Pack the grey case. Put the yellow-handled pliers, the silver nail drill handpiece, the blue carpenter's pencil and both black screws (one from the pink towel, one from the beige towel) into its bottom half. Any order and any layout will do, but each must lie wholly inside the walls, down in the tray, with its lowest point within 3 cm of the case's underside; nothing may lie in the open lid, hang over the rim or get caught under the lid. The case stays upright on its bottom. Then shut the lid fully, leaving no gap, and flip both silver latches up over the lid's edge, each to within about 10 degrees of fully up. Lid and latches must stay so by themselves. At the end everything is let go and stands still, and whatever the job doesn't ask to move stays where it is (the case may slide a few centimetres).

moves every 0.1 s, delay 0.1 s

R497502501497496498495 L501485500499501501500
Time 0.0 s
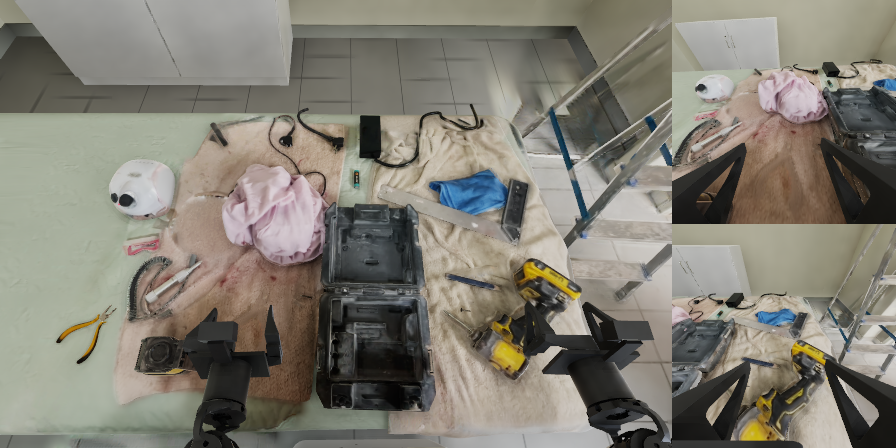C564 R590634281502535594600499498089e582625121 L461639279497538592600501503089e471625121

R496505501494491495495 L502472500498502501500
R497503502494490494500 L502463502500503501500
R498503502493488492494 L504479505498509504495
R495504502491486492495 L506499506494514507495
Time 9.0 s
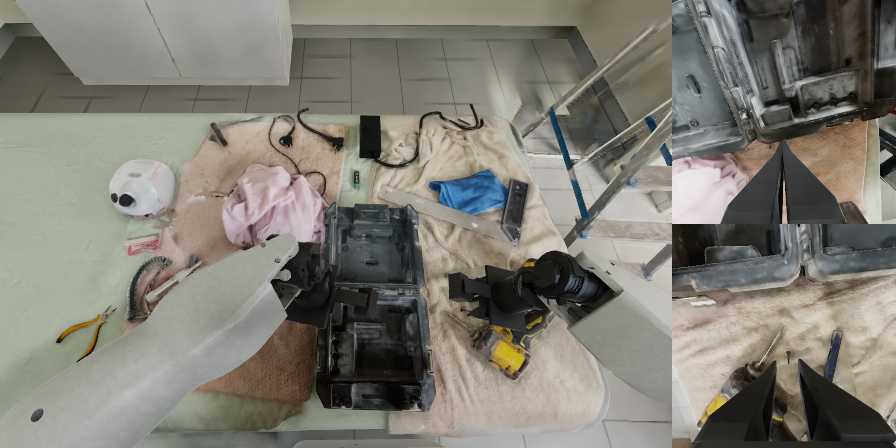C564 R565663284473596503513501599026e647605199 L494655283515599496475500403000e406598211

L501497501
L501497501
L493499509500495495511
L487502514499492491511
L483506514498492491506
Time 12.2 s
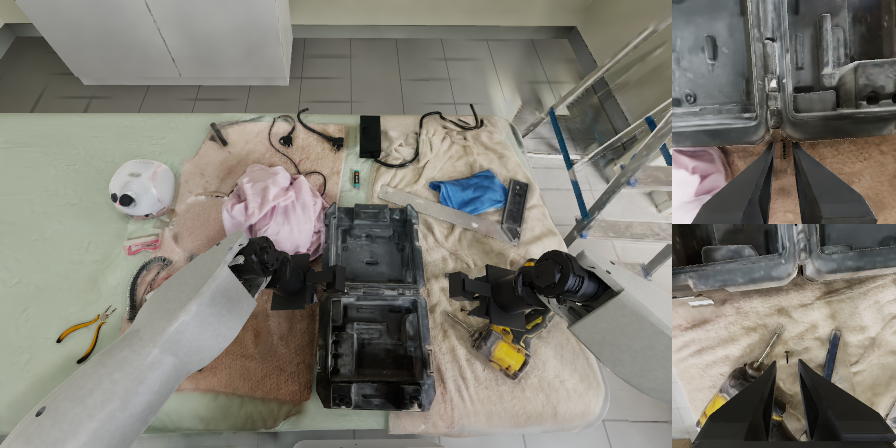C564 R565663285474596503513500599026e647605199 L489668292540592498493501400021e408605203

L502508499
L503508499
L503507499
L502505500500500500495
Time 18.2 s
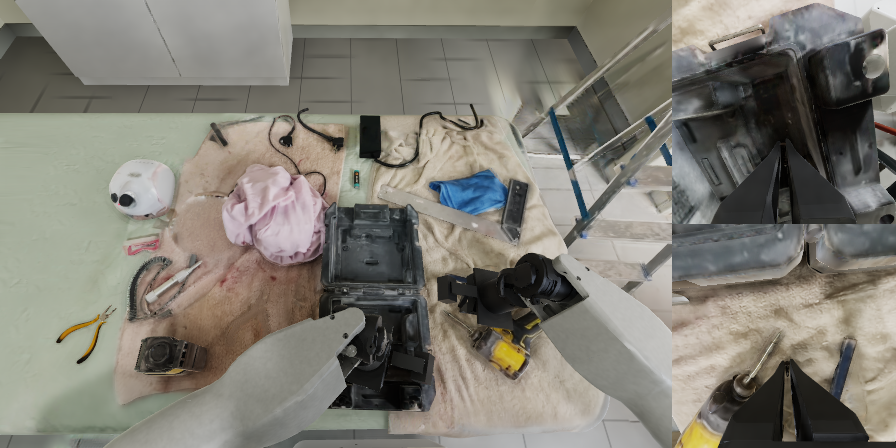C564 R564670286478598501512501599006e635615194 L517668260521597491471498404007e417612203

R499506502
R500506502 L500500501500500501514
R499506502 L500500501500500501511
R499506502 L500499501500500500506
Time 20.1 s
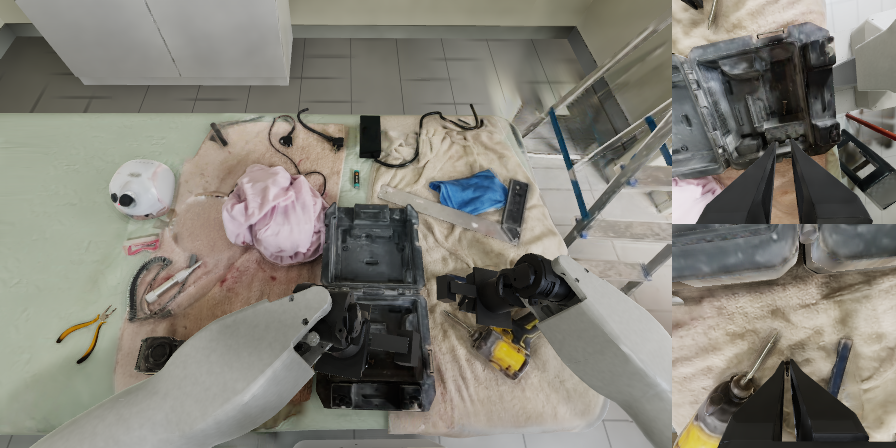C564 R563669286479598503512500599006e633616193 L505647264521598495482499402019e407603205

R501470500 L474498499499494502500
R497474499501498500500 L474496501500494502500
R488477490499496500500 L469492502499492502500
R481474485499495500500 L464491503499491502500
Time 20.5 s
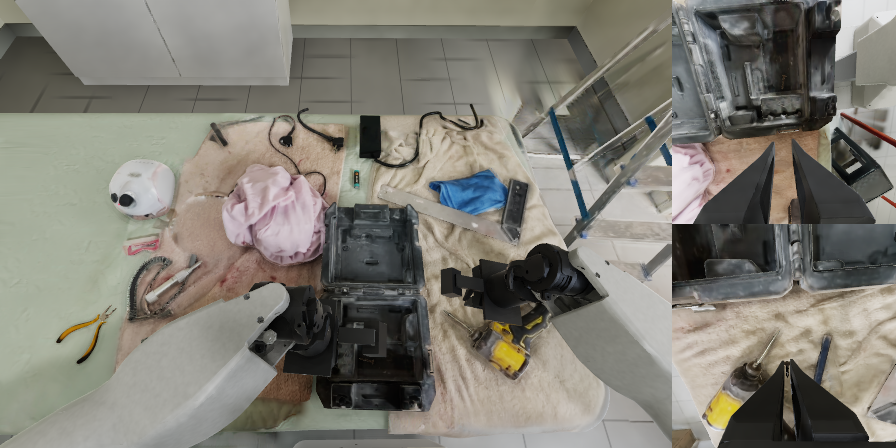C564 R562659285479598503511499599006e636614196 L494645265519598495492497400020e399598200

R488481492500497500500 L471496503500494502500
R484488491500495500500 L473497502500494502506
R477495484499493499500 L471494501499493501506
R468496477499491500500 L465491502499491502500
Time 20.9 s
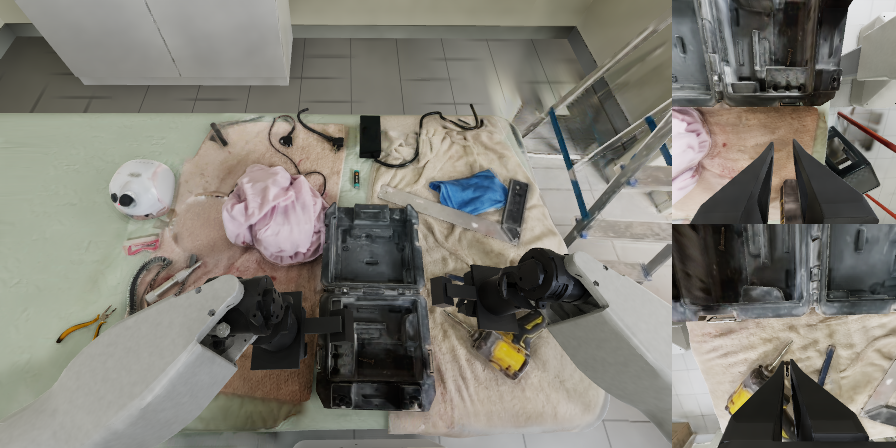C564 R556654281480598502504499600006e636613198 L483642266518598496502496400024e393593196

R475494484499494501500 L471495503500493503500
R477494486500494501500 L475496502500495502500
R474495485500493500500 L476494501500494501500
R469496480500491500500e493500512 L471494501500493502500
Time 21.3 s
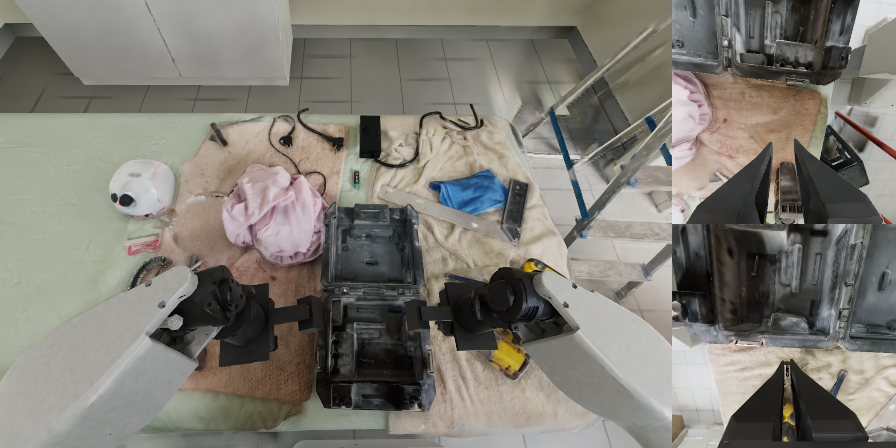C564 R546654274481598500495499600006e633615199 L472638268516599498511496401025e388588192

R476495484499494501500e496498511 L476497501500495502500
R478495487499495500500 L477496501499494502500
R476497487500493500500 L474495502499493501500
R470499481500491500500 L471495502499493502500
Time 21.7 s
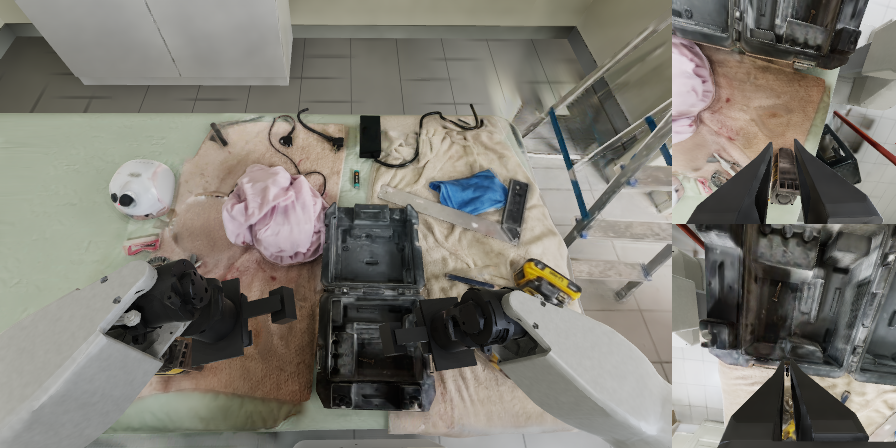C564 R536654267481598498486499599006e630615202 L463635269515599499519496402025e383583188

R476508484499494500500 L463495504500492503507
R486515491499496500500 L462495503499491503507
R494518496 L464497501499491502500e498503480
R499519496 L465503500498491502500
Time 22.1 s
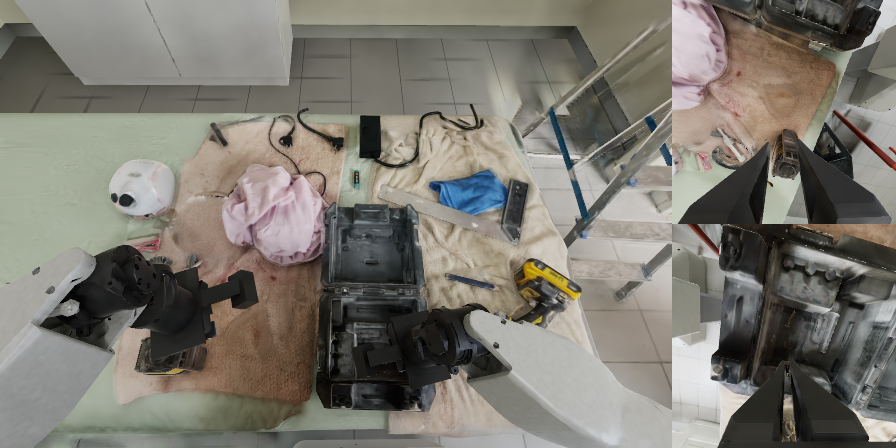C564 R527658263481598497478498598006e626617203 L449631272512599502530498405032e380580183

R500518495 L467508497497491501500
R500518496 L463506499498490502500
R499510496 L474503501499493502500
R499506495 L476506500498494502505
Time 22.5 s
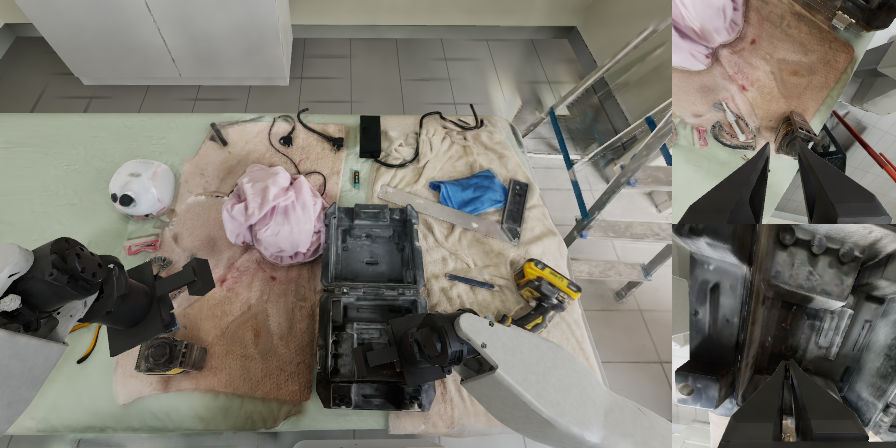C564 R528665263482598498479498598006e625619201 L435631273509600502542498409032e380581177

R499505496 L474507498498492500505
R499506497 L464503503499490501500
R500505497 L474505501499493502500
R500501496 L477507498498494501500
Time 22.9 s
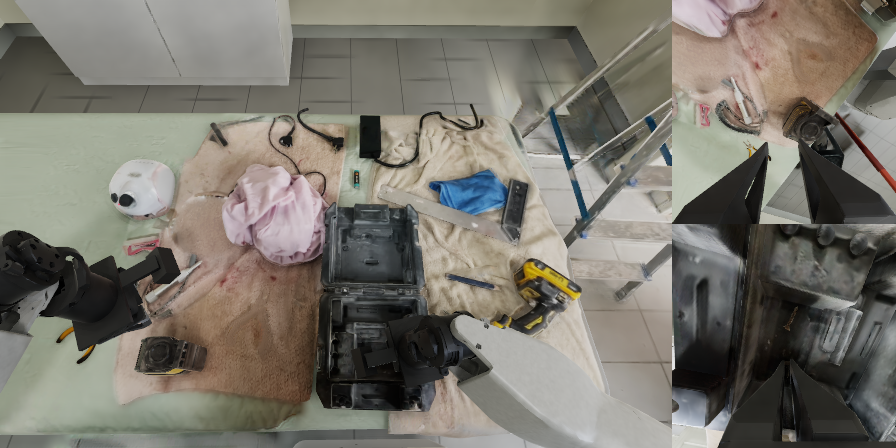C564 R528668263482598498479498598006e624620200 L423631275507600502552498414036e380581173

R499499496 L472504501499492501500e499499493
R499498497 L463504503499491502500
R499498497 L475504502499494501500e499498496
R499498497 L478511501499494501505
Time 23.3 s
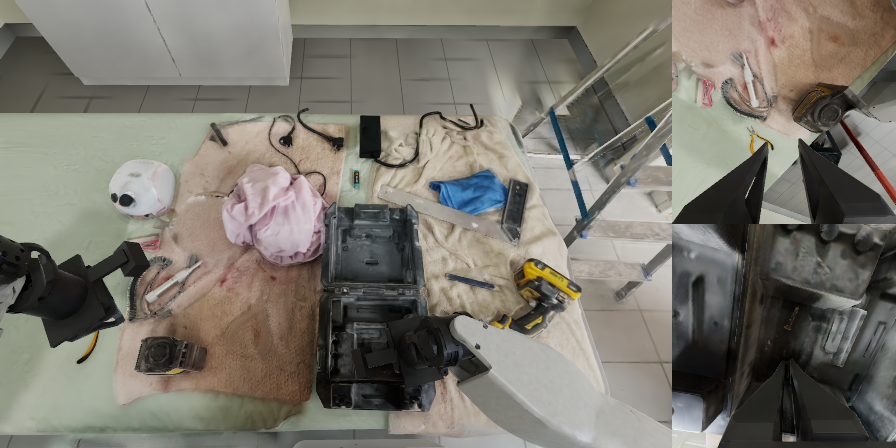C564 R528669263482598498479498598006e624620199 L412632276505600502560498420036e380582171

R499499497 L473517502499493502505
Re497503495 L472518502499493501500
Re496503495 L475522502500493501500
L477527503500494501500e504506499
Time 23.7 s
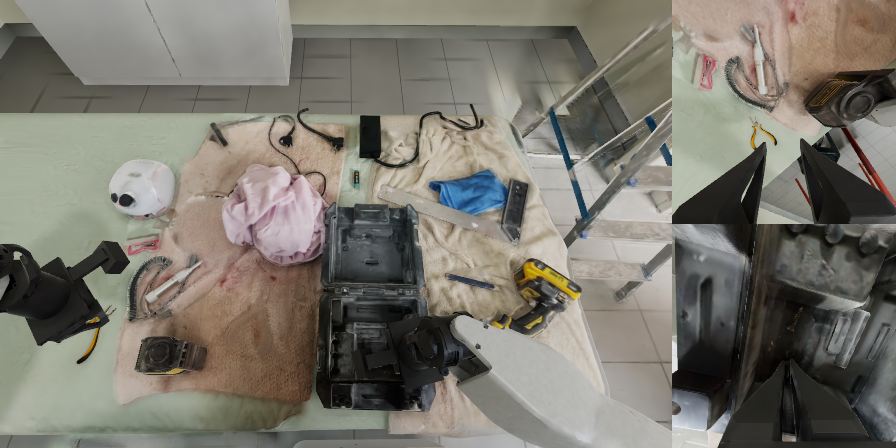C564 R527668262482598496478500598006e623620199 L402637277504600502567499426040e381583170

L483523501499496501500e503504500
L481522500498496501500
L477522504500494501500
L481519505501495501500
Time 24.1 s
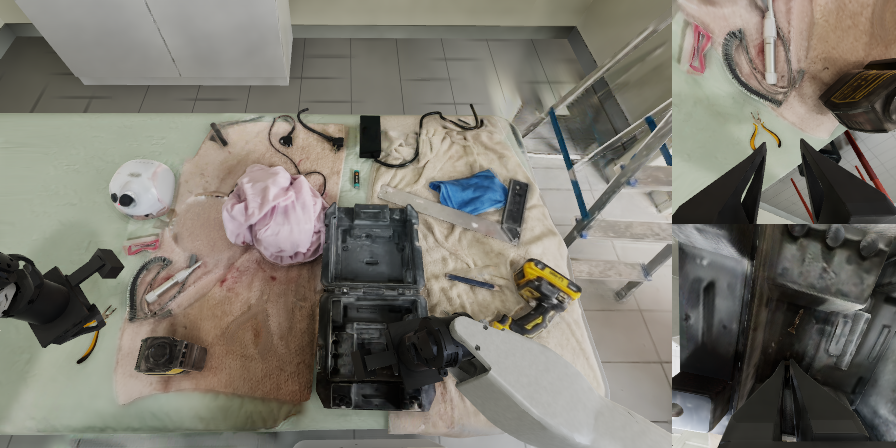C564 R527668262482598496478500598006e623620198 L395647277502600500572499431040e383586170

L482521503500495501500
L482521503500496501500
L482520504500496501500
L490513502
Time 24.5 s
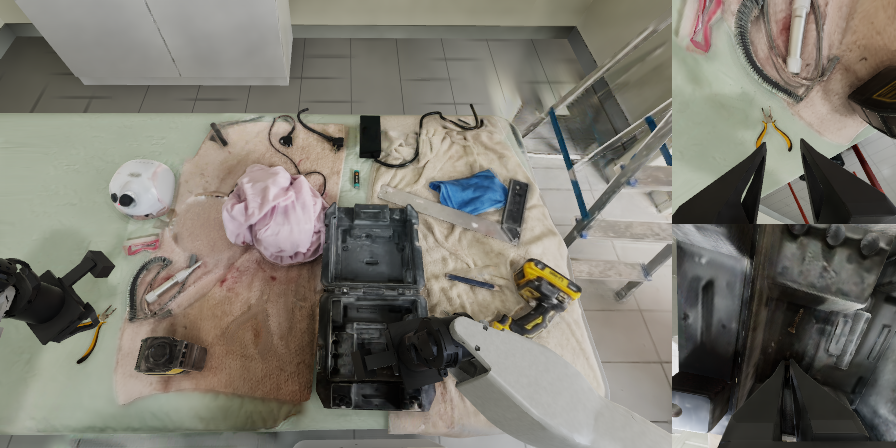C564 R527669262482598496478500598006e623620198 L387655278501600501577500436040e386591170

L492509502500498500506e509512502
L490508503501498501506e510513502
L493510503501497500500
L495511501
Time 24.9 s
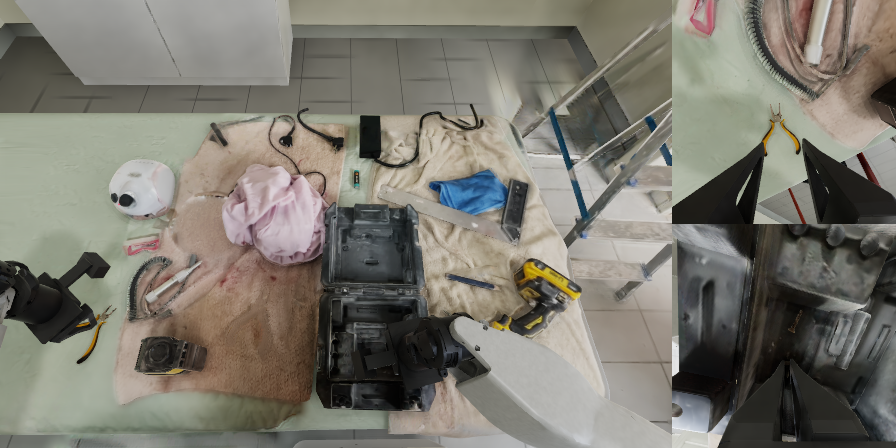C564 R527669262482598496478500598006e623621198 L383659279500600501579501438045e389594171

L494508502
L494505502500499500500
L494505502e508509502
L494505502500498501500e509510502
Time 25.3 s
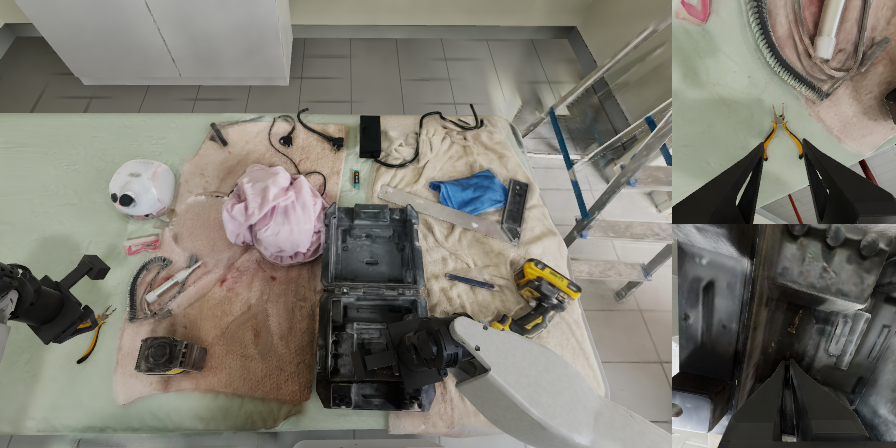C564 R527669262482598496478500598006e623621198 L381662279500600500580500440046e390596172

L498507501
L500504501
Re497502497
Re497502496
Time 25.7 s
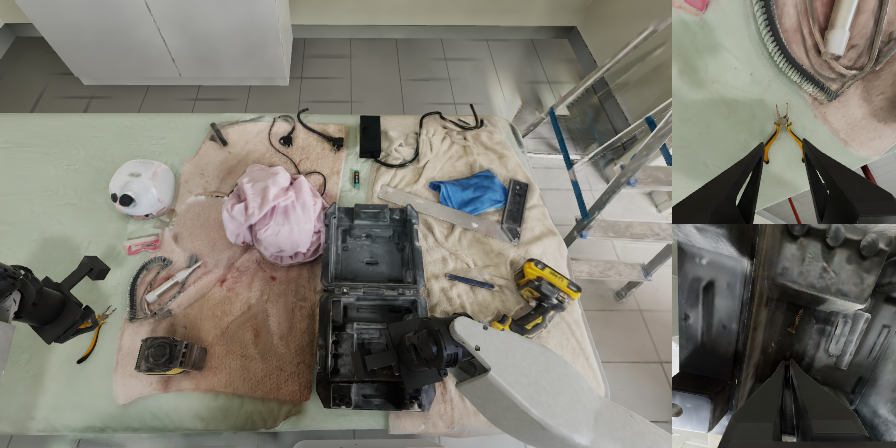C564 R527668262482598496478500598006e623621198 L380664279500600500581500441046e393599172

hold
hold
hold
hold
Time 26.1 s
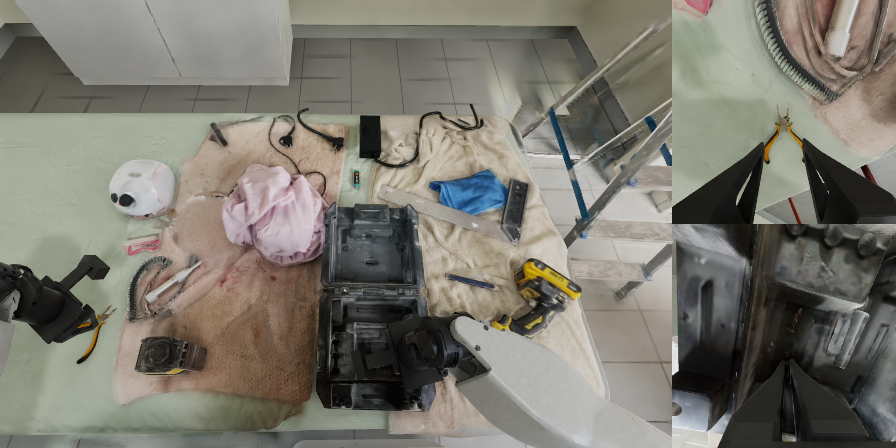C564 R527668262482598496478500598006e622621197 L380664280500600500581500441046e393599173

R500500501500500500514 L501508499
R500500500500500500510 L503516498
R500500500500500500506 L503519498
L504517499
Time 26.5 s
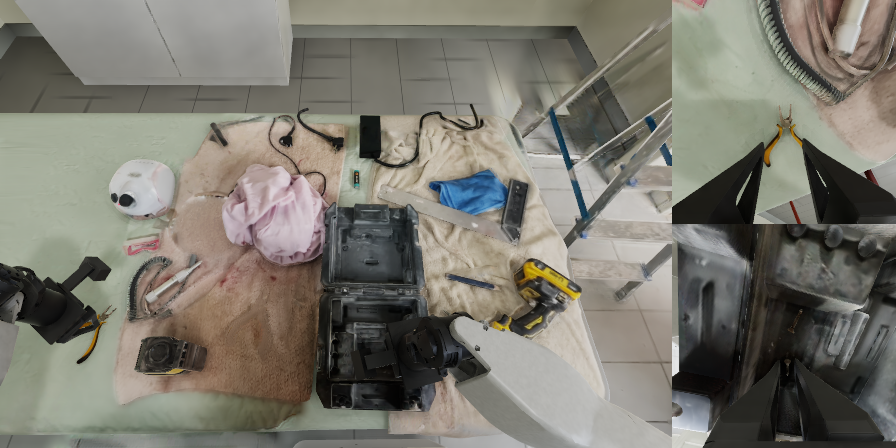C564 R527668262482598496478500598017e622621197 L379667279499600501581501441046e394600173

R501485500 L501510500e512513501
R501470501 L500505502e512512501
R500460503 L503505502
R503473508 L504505500
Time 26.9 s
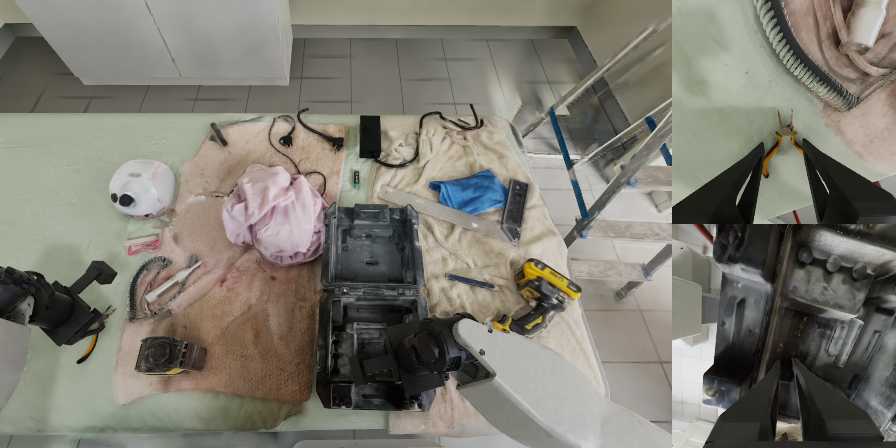C564 R526662259481598494477501597017e623620199 L379671280499600501581502441046e397604173

R514484515501504499500 L501503499
R524488520500508499500 L501504500
R526489519500508499500 L501505500e510509500
R528493523501508499506e518487507 L501505500e511510501
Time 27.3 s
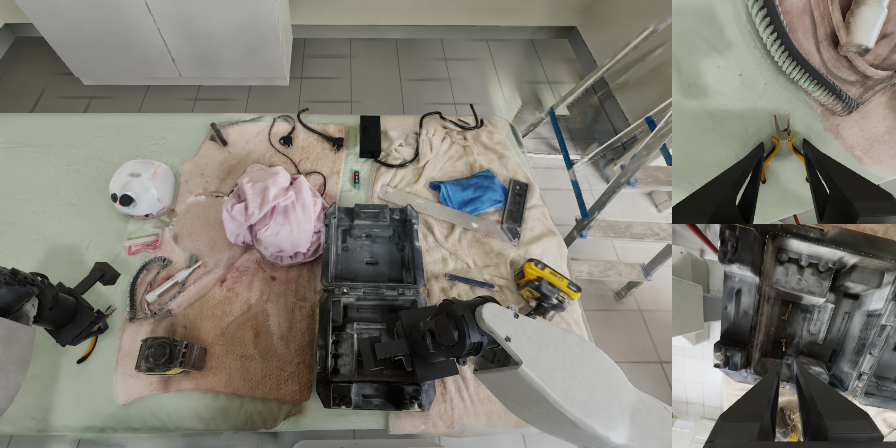C564 R531654265481598497483500598017e626618202 L380672279499600500581501441046e398605173

R528498523500509499506e517488506 L503506500
R532501526500510498500 L504507500
R523500519501507498500 L503506500
R521501516500506499505 L503506499500500500495
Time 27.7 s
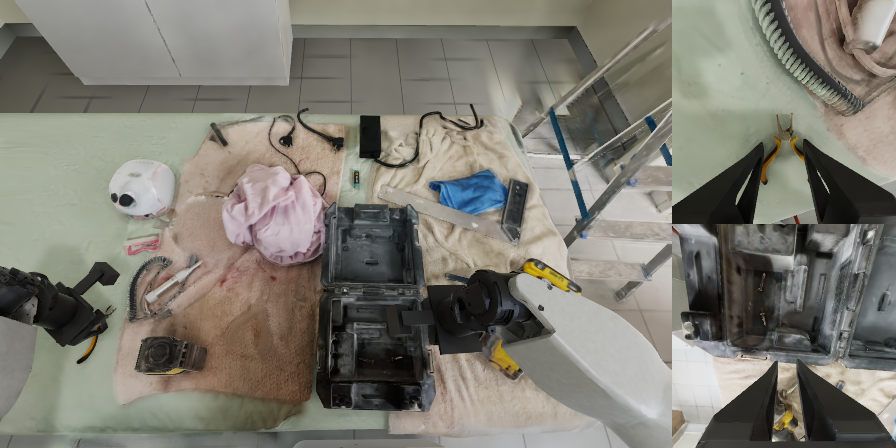C564 R541653274482598499494500600022e631614204 L379673279499600500581501441046e401607174

R524503518499508499505 L503506499500500500495e509508499
R531503525500510499500 L502505500501500500490e510509500
R521503517500507499500 L503506500501501500490
R521505514500506499500 L501505500501501501490
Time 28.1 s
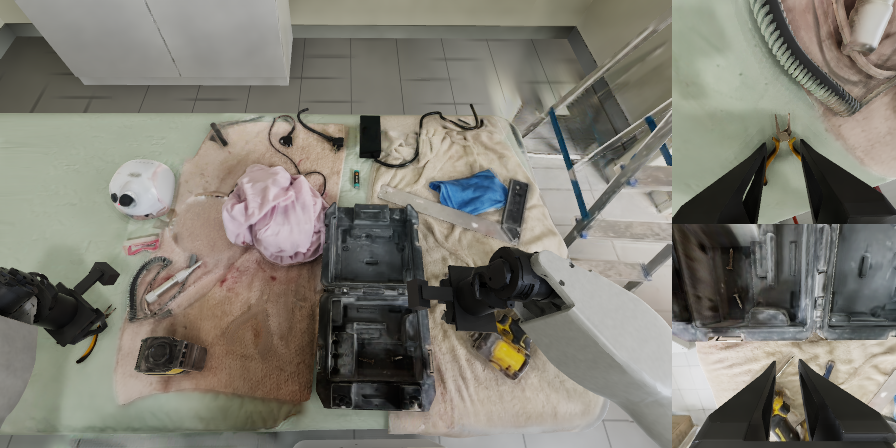C564 R550653282483599502504499600026e633613204 L380673279500600500581500442036e402609174

R524507517499508499500 L501505500500501501490
R527508521499509499500 L501504500500500501490
R527509523500509499506 L501504500500500501490e507506500
R525509520500508499506 L500505499500500501495e508507500
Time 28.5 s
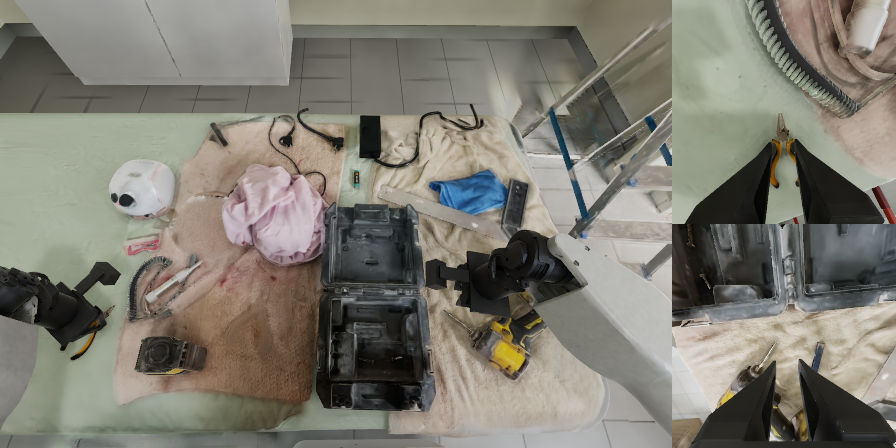C564 R559656289485599502514500599027e634612204 L380673280501600500581500441026e403609174

R521509516500507499500 L500505500501500501495
R512506508500504500500 L500504501501501501495
R509506506499504500500 L501504500500501501505
R510506507499504500500 L501504500
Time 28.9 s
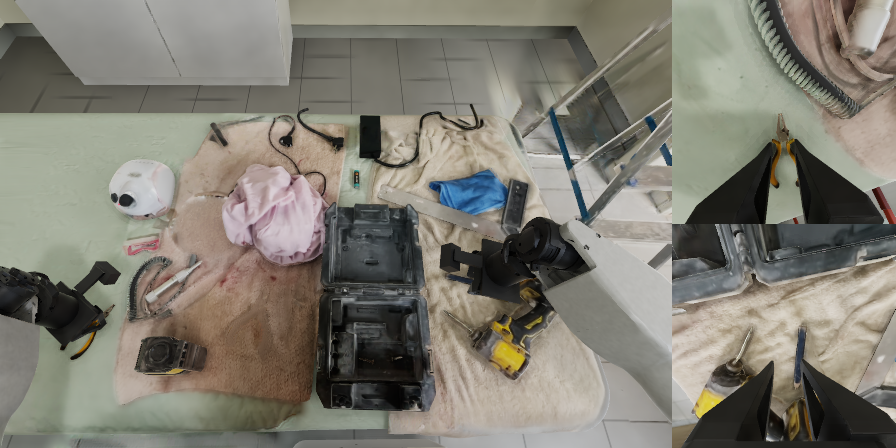C564 R566658295486599504521499598032e634612204 L380673280500600501581500442026e404610174

R511505508500504500500 L500504499
R509503508500503500500 L501505499
R506504505500502500500 L501505499e507506500
R505503505500502500500 L500504499e507506500
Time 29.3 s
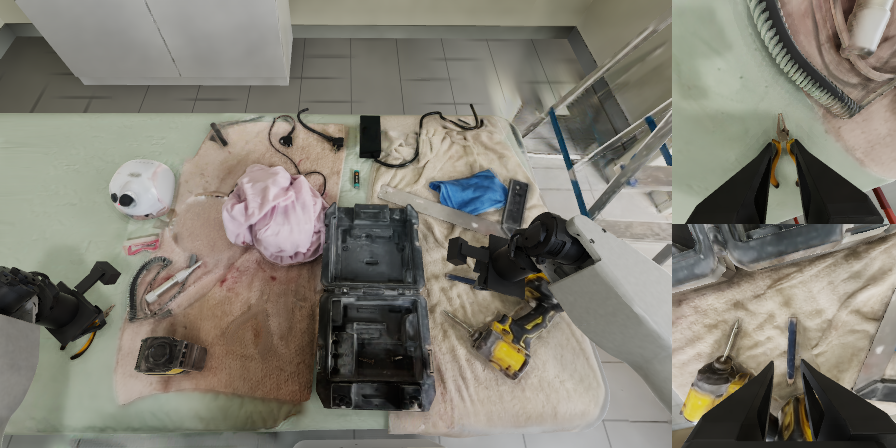C564 R570660298487599505526499597032e634612204 L380673280500600501581500441026e404610174

R504502505500502500500 L501505499
R505502505 L501504500
R505502505500502500500e494504498 L501504500
R503501504e494504498 L500504499
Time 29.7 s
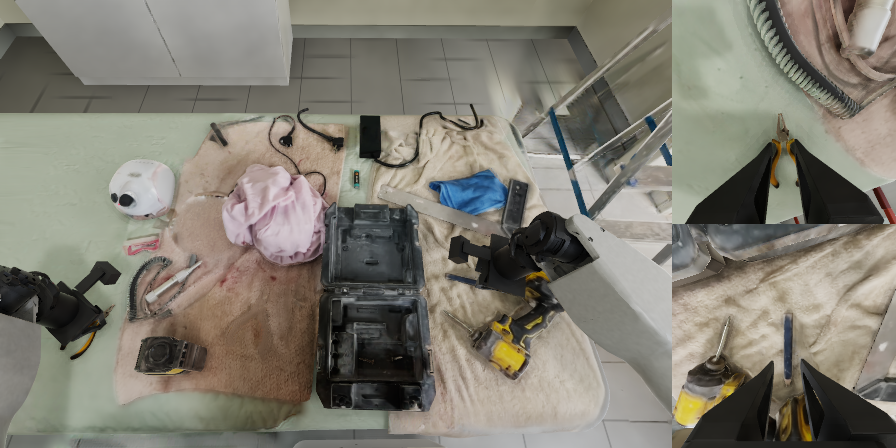C564 R572661299487599505528499596032e634612204 L380673280500600501581500441026e406611175

L501504499
R498502498 L501504500
L500504500
L501504500
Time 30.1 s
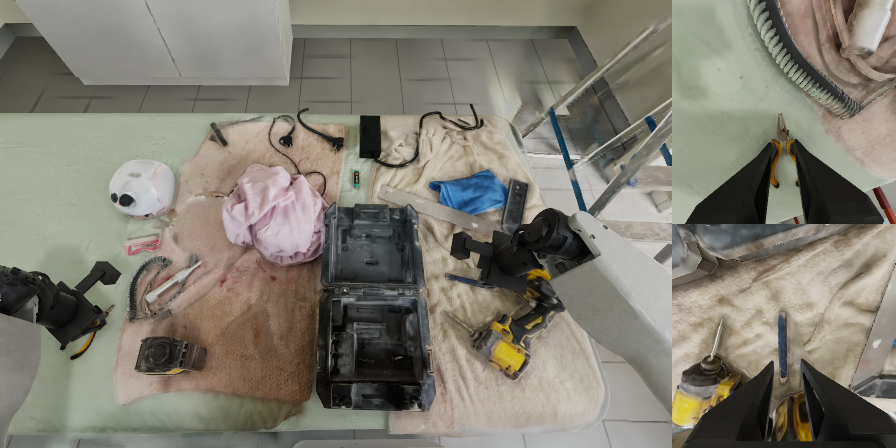C564 R573661301487599505529499596032e632613203 L380673280500600501581500441026e405611174

L501504499
L501504499
L501504500
R500505499 L502489500
R500511497500501500500 L504474499501502500500
R499515496 L504463498
R498511495 L498472500
R498507498 L503474501500505501500
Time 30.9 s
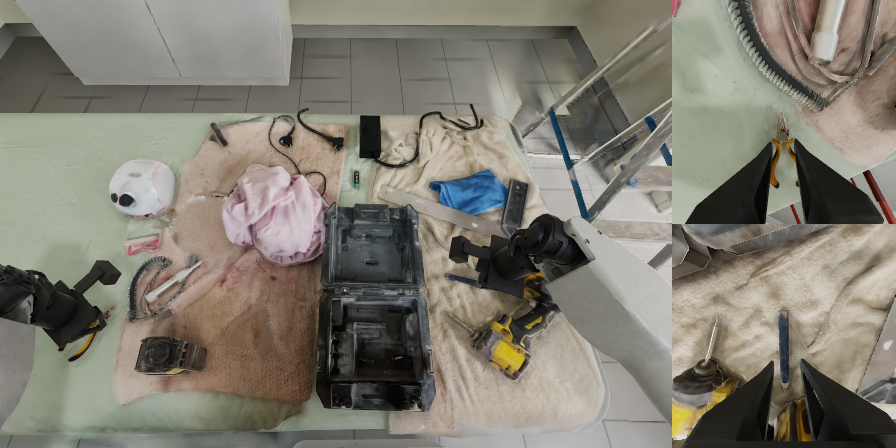C564 R573665300487599505530499596032e631614202 L383666279501600500580499439026e403609172

R498506501e490508495 L516472499500509501500
R498507501e488509495 L523466499500511500500
R496507498 L514477498500507500500e482483495
R496506497 L513478498500508501500e479479495
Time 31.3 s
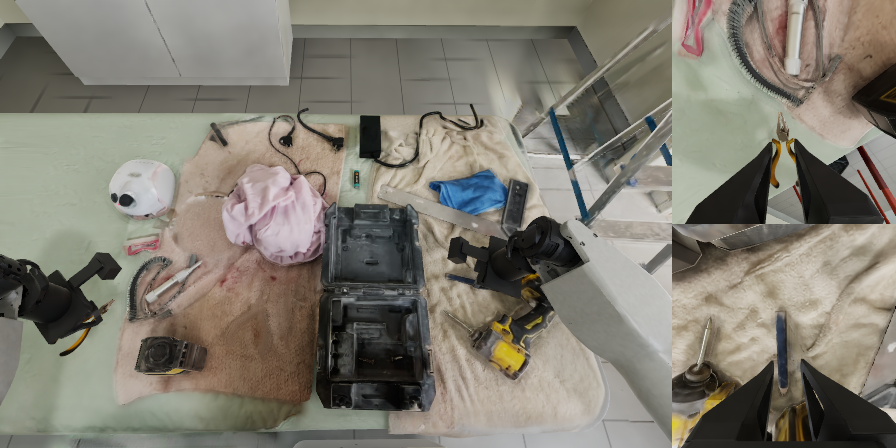C564 R573667300487599506530498595032e629616201 L389656279501600501573500431026e398605171

R499505500 L515472497500510502500
R500504500 L521467498501512501500
R500503500 L516477499501508500500
R500504500e492506495 L516479499500508500500e481477501
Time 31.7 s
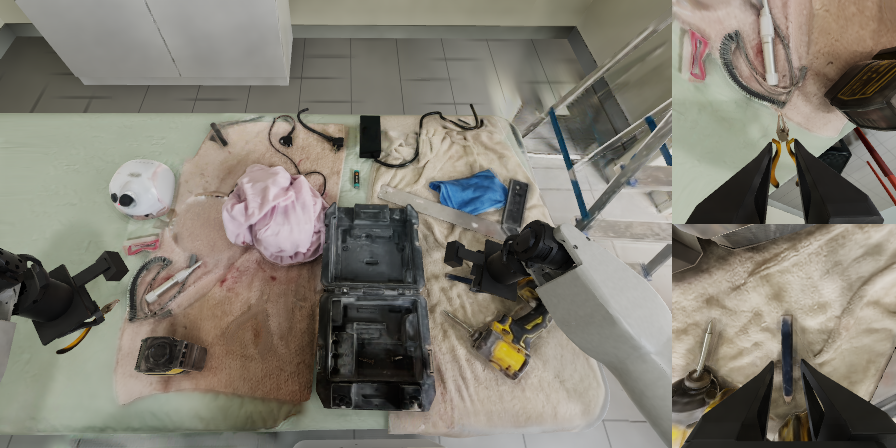C564 R572669299487599505529499596032e628617200 L396647278500600501564501423026e392598170

R499504501e490507495 L520475498500511500500e476470502
R497506499 L521466498500513502500
R497505498 L512471501501508502500
R499503499500501500495 L517479501501510501500
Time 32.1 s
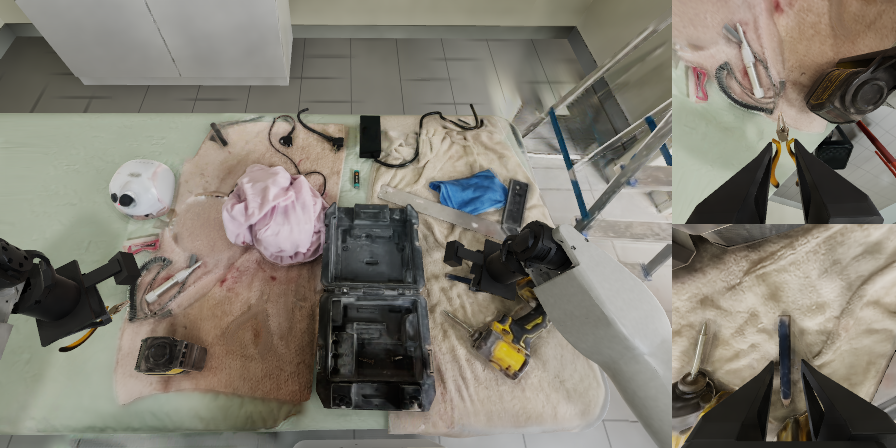C564 R572670300487599505530499595032e625619199 L404639277501600500553500415026e385590171

R500502499500501500495 L528483498500514500500e484475507
R500502499500501500490 L530485497500514500500e482470508
R500502501501500500490 L527484499501515501500e485474510
R500502501501500500490e493505497 L525485504503516502500
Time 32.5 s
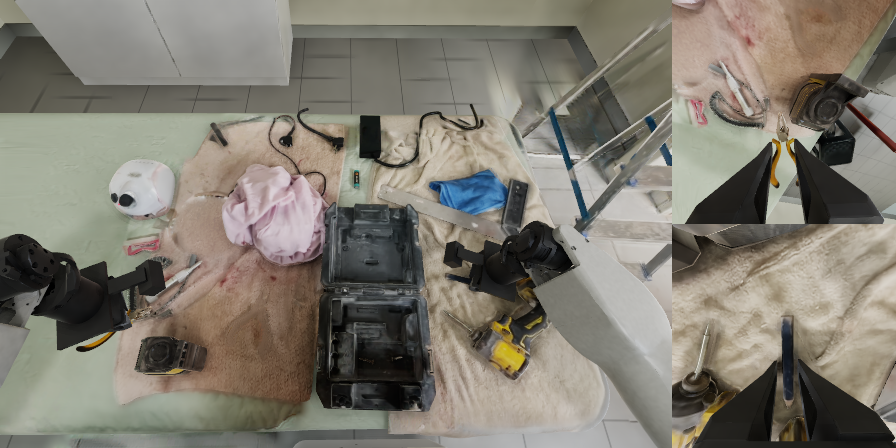C564 R572670299486599504530500595021e625619199 L415636275502600498537497407026e381584173

R500502501501500499490e492505497 L524490502502513501500
R499503500500500499492 L529496499501513500500e497492511
R500502500500500500494 L533497498500516500500e496490515
R501502500500500500495 L526492501501513500500
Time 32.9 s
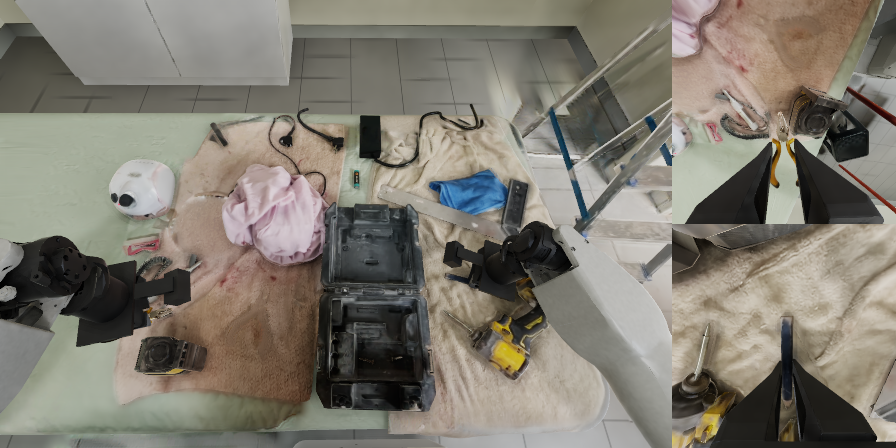C564 R572670299486599505530500595012e623620198 L426635274501600499518498402026e380580177

R501502501500500500495 L523486507503512500500
R501502501500500499505 L529491503502515501500
R501502501 L528496498500513500500e500494515
Re494504497 L533495498501514499500e500494517
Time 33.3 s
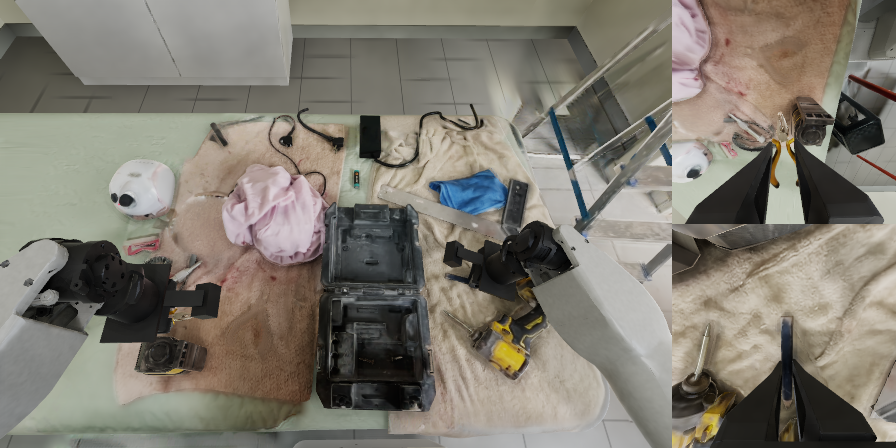C564 R571670300486599505530500595012e623620198 L437634274500600499499499400026e380580182

Re493504496 L529490503502516501500
R500502498 L522487507503512501500
R500502498 L530492503502513499500e505501518
R500502498 L535496498501516499500e506501520
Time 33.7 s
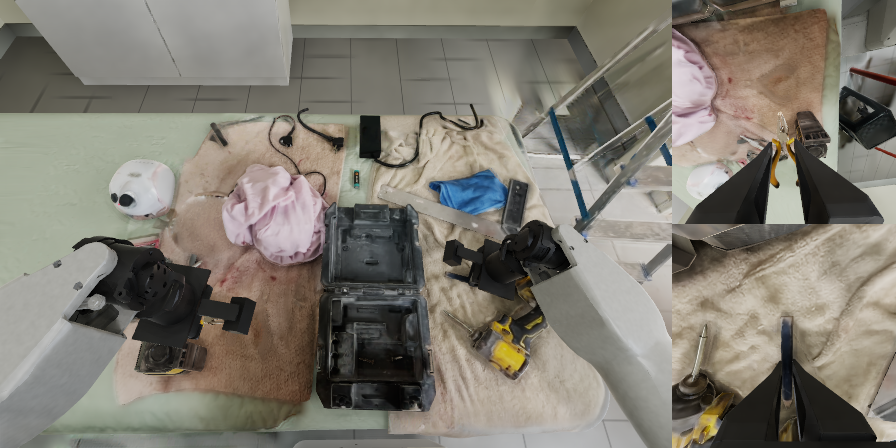C564 R572670300486599505530499595012e622621198 L448633274500600500481500402026e382580188

R500502498 L529495499501514500500
R500502498 L529489506502513499500
R500502498 L533494503501516500500
R500501498 L530498499500513500500e507500520
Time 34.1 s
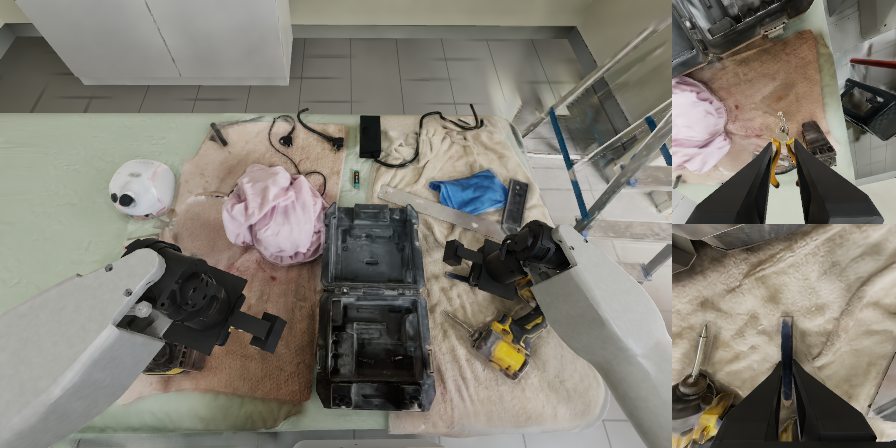C564 R572670300486599505530499595012e622621198 L459633273500600500461500408026e384582194

R500502498 L532501499501513499500e506498521
R500502498 L529500503502515500500
R500502498e495504496 L524498507503512500500
R501502498e494504495 L531503502502513499500
